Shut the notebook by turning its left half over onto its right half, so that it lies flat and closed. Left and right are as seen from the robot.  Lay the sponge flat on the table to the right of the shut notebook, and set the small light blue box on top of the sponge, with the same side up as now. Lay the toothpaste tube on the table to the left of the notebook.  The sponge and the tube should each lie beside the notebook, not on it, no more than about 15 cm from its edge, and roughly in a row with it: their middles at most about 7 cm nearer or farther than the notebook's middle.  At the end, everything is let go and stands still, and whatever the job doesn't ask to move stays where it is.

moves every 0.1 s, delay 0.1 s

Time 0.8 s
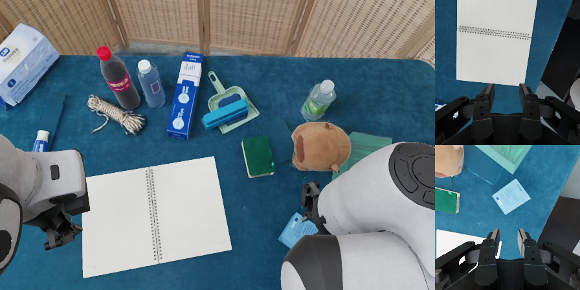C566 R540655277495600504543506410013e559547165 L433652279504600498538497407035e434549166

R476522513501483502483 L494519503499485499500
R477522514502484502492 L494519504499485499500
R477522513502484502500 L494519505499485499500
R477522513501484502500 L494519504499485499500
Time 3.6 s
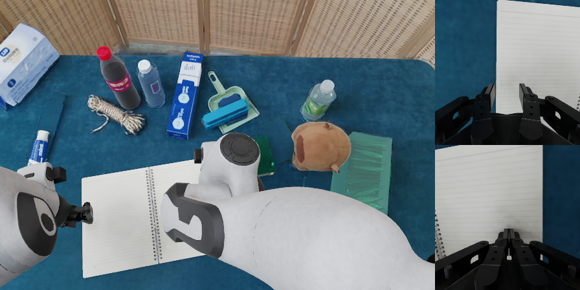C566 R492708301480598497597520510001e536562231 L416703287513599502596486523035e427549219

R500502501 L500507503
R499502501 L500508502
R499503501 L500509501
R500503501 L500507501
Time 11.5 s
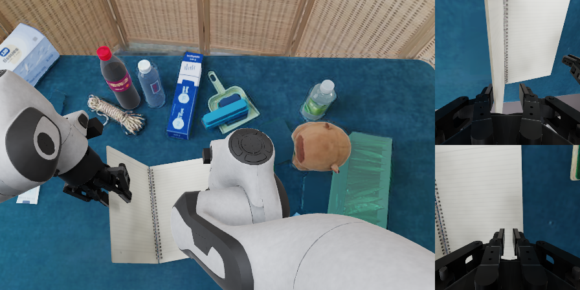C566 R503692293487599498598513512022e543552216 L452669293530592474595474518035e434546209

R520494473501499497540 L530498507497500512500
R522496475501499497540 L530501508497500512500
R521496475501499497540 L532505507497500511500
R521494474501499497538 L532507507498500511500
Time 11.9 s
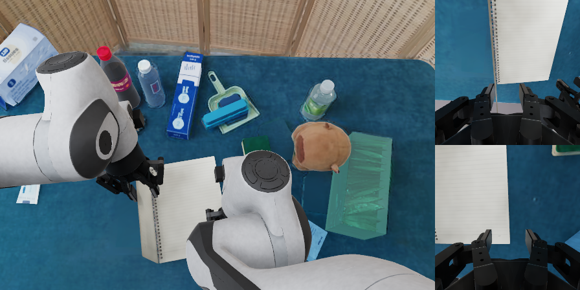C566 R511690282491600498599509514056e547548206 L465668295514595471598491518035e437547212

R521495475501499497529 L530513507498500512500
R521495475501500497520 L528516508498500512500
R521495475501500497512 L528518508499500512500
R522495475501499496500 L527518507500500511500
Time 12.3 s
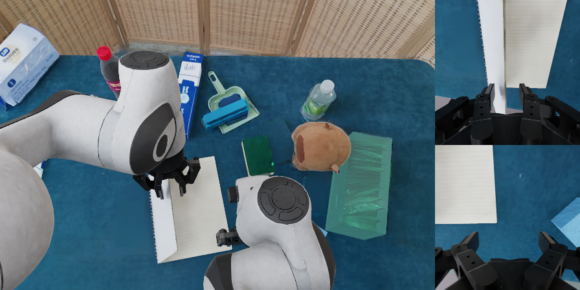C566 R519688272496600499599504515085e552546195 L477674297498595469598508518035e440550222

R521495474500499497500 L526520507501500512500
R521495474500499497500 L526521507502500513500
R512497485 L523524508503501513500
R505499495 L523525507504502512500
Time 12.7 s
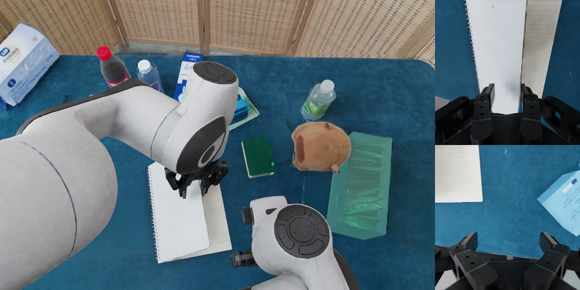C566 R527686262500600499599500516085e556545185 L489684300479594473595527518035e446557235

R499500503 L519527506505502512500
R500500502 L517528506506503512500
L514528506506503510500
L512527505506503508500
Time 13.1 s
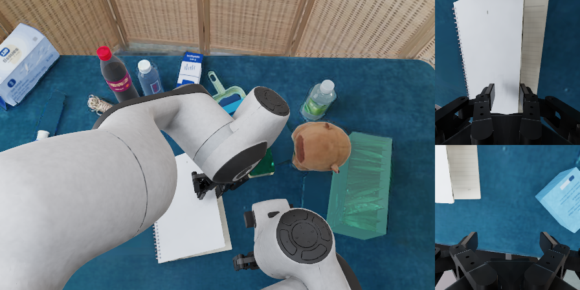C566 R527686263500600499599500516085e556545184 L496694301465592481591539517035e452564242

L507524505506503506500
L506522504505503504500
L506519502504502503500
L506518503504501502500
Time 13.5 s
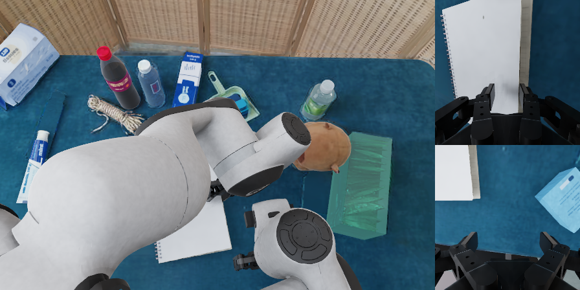C566 R527686263500600499599500516085e556545184 L499703302458590489589543516035e458569245

L510510503
L514502504
L511491504
L505487501
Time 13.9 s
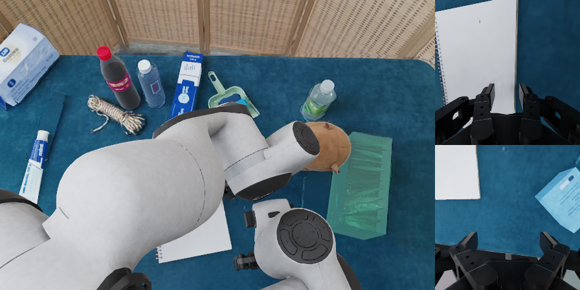C566 R527686263500600499599500516085e556545184 L503704304457590492588544517035e461571246

L501488498
L500490498
L501493498
L501495499
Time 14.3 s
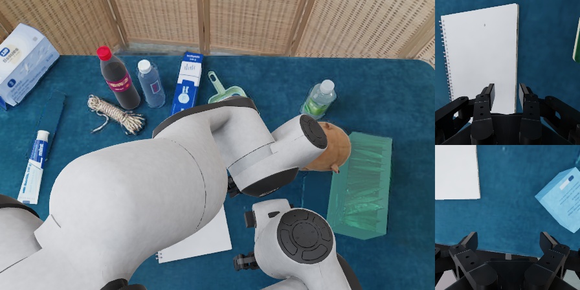C566 R527686263500600499599500516085e556545184 L504699304457590492588544517035e461569245

L501494499
L501493499
L501494499
L500497499
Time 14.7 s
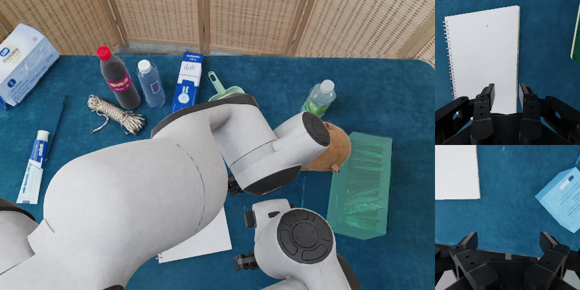C566 R527686263500600499599500516085e556545184 L504696304457590492588544517035e460569244

hold
hold
hold
hold
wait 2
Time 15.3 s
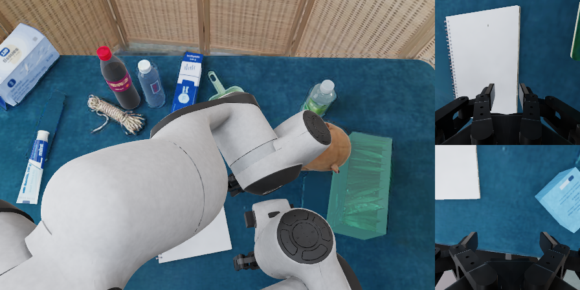C566 R527686263500600499599500516085e556545184 L504696304457590492588544517035e459568243

hold
L487495503500501498525
L474490506500502497525
L464488508500502495522
L465490506500502495514
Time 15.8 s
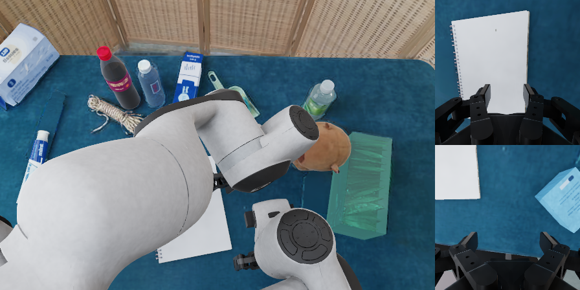C566 R527686263500600499599500516085e556545184 L495693306460591492590541515055e456564241

L469497505501502495505
L467499505501502496500
R499502510 L466500507501502496500
R499504519 L466500507500502496500
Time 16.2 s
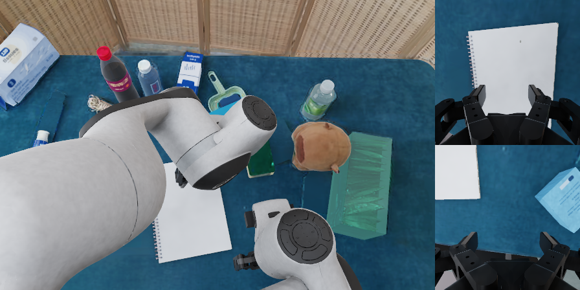C566 R527686263500600500599500516085e556545186 L482692309465593493593535513060e449559237

R499506527 L467500507501502495500
R500507526 L467500506501502495500
R500505525 L466500506501502496500
R499505524 L467501506500502496500
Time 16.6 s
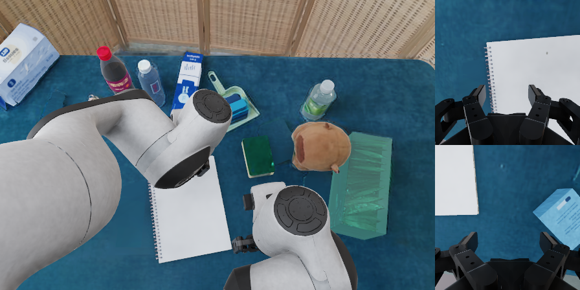C566 R526688273500600499599501516085e553545195 L468692312471595495595530511060e443557235

R500505525 L468501507500502496500
R500506525 L467501507501502495500
R500505524 L467500506501502496500
R499506524 L467500506501502496500
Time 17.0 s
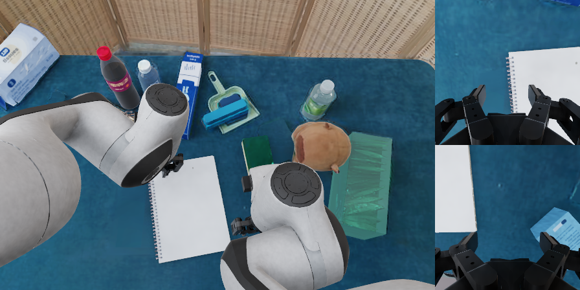C566 R526690283499600500599501516085e551547204 L454693316476597496597524508060e438555233

R500506524 L467500506500502496500
R500506525 L467500507501502495500
R500505525 L467500507501502495500
R499505524 L468500507501502496500
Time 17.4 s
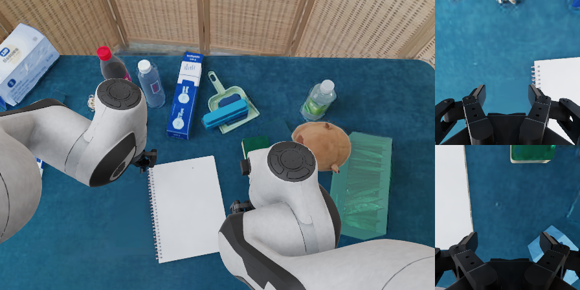C566 R526692293500600500599501516085e549550212 L440693319482598498598518506060e433555233

R500506524 L468500507500502496500
R501506524 L468501507500502496500
R500506525 L467501508500502495500
R499506524 L467501509501502495500
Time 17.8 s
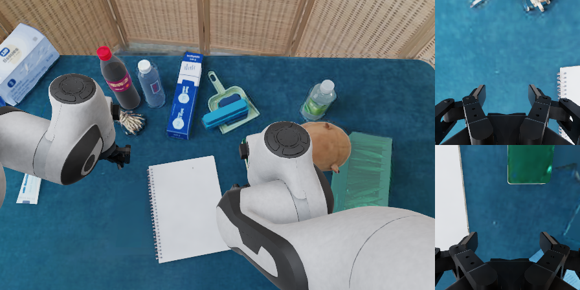C566 R526694302500600500599500516085e547553219 L426693321487599498599513503060e429555233

R499506524 L468501509501502496500
R500506524 L468501508500502496500
R500505524 L469501508500502496500
R499506524 L467500509500502495500
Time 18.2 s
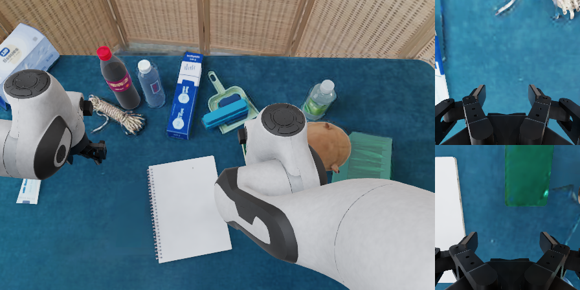C566 R525695312500600500599500516085e546557226 L412693325493600499600507501060e423556235

R499506524 L466501508500502496500
R500507525500501499500 L468502509500502496500
R501506524 L470504509500501497500
R502507524 L471504508500501497500
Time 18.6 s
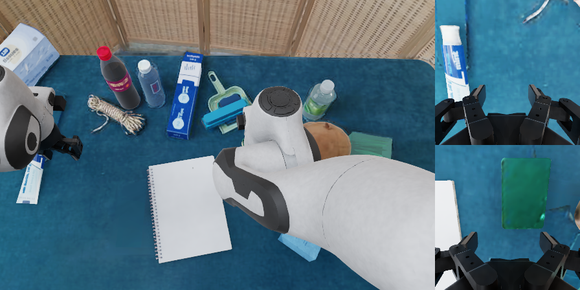C566 R525697321500600500599500515085e545561232 L398694328499600499600501499060e418559237

R503507523 L472504507
R505508523 L473505507
R505508519 L476505506
R504506515 L480505506
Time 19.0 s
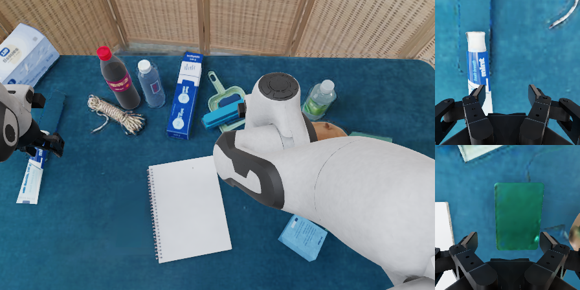C566 R527700330500600500599500515085e545566238 L387696330500600499600500498060e413562240

R503505511 L484504504
R502503507 L492502503
R503504506 L494502502
R503504506 L493502503
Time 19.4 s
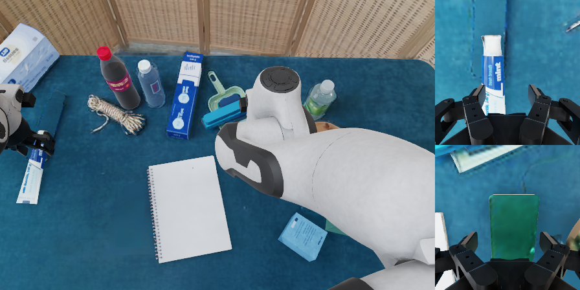C566 R527701333500600500599500515085e545568241 L382698331500600499600500498060e411564242

R503504506 L491502503
R502504505 L492502502
R502503505 L494501502
R502503505 L494501502
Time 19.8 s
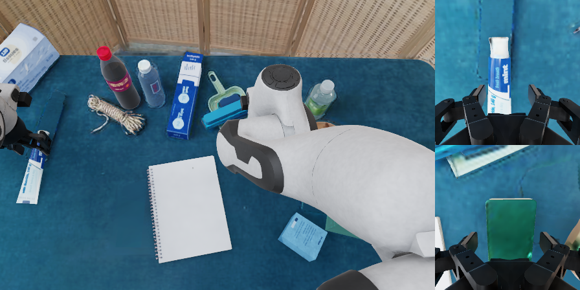C566 R528702335500600500599500515085e545569242 L379698332500600499600500498060e410565243

R503503505 L493502502
R502503503 L495502501
R501502502
hold
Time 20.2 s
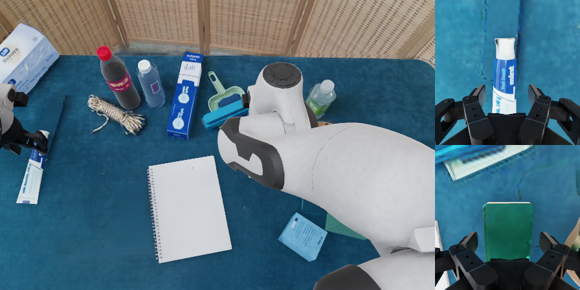C566 R529702336500600500599500515085e545570243 L377699332500600499600500498060e409566244

hold
R500502500
R500502500
hold
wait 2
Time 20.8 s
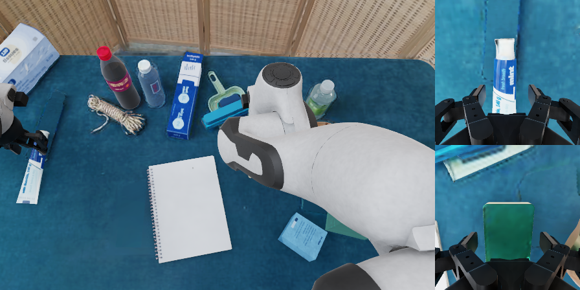C566 R529703336500600500599500515085e545571244 L377699333500600499600500498060e408567244

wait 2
R499506500 L498506499
R498511501 L495513498500502500500
R499516501 L495522499
R499516501 L497525501
R500509501 L500515502
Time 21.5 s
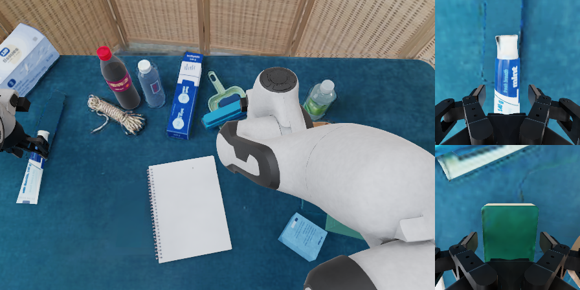C566 R529708336501600499599499515085e545573245 L376706332501600499600499497060e407569246

R500505501 L500507501
R500503501 L498504500
R500503500500500501460 L498505499500500500460
R500502500500500501460 L499504500500500500460
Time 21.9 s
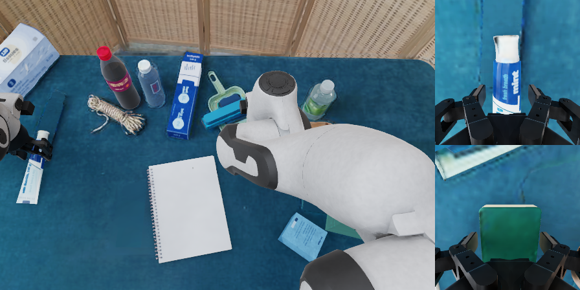C566 R529710336501600499599500515077e544574246 L376709332501600499600499496052e407571248

R500500501500500501460 L499500501501500501460
R499499500500500500460 L500499500501500501460
R499500500500500500460 L500500499500500500461
R500500499500500500460 L500500499500500500466
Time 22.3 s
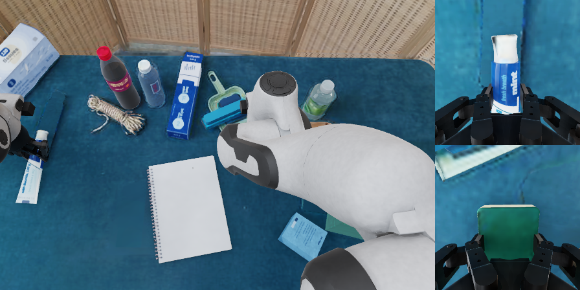C566 R528710336500600499599500515059e545574246 L376709332500600500600500496034e406571248

R500500500500500500460 L500500500500500500466
R500500500500500500460 L500500500500500500466
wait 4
R500496500 L500496500
R500492500 L500491500
R500484499 L500481500
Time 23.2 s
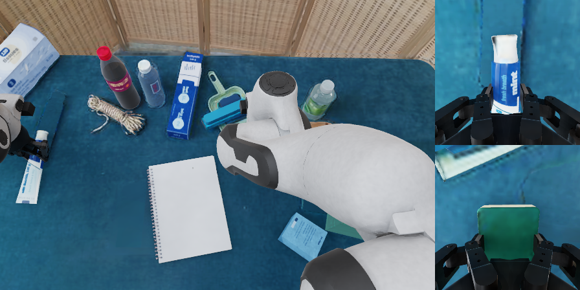C566 R528709336500600500599500515059e545573246 L376708332500600499600500496034e407570247

R500479499 L500473500
R501486499 L501481499
R501496499 L501494499
R501503499 L501504500
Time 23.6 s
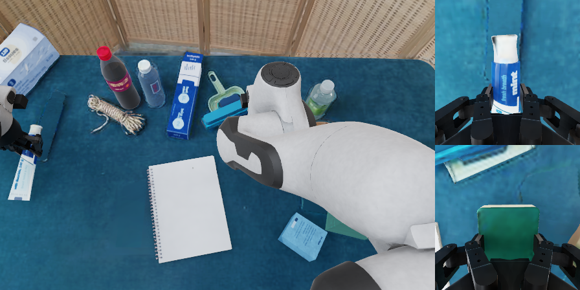C566 R529703336500600499599500515059e545571243 L376701332500600499600500496034e408567244

L500501502
L500497502
L500497501
hold
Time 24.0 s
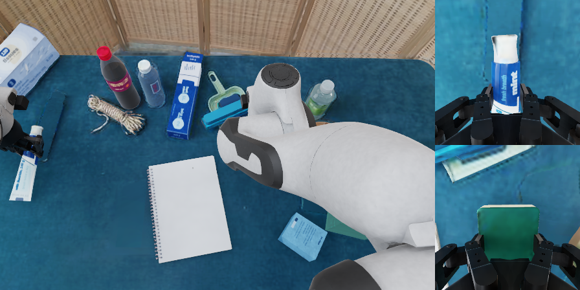C566 R529704336500600500599500515059e545571244 L375702332500600499600500496034e408567245

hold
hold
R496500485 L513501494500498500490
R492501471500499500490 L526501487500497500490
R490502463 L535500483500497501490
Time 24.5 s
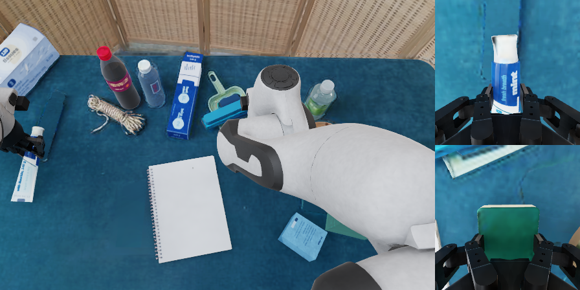C566 R527704331500600499599500516059e545569242 L380702330501600499600499498034e410566244

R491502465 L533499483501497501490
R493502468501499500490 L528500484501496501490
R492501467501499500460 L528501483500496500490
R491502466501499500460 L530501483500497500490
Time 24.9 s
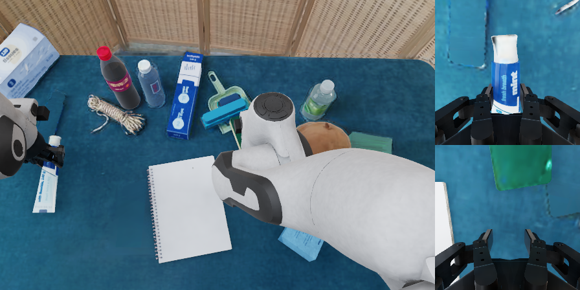C566 R523705317500600499598500517036e545563235 L393702323500600499600500503034e415561240

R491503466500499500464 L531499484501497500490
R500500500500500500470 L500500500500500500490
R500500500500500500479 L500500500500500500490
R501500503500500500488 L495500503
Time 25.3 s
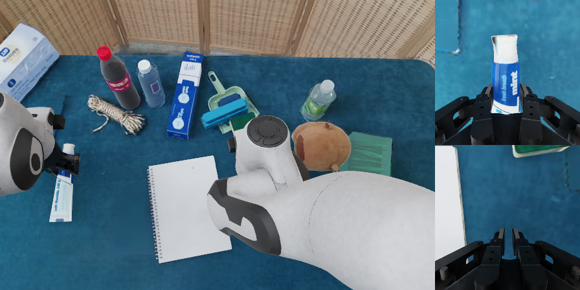C566 R522704312500600500598500518003e544560231 L397702321501600499600499505034e419559238

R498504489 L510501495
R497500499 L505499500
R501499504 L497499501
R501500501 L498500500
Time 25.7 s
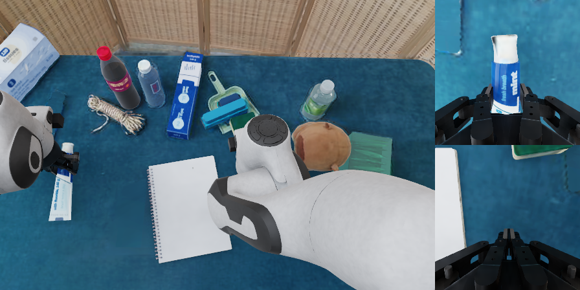C566 R521705309500600499598500518001e544561232 L399702320501600499600499505034e418559238

hold
hold
hold
hold
